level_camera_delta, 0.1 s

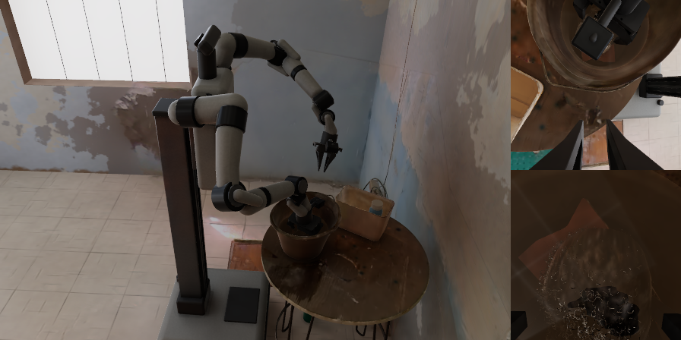R 185 1094 1181, 13 98 17, 79 -1 -61, 69. L 247 905 1332, -21 88 -43, -98 -20 8, 19. Base. Camera 1150, 0 56 83, 100 0 0

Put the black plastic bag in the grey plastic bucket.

R497507502501499501516 L500500500500500500502 B500500500
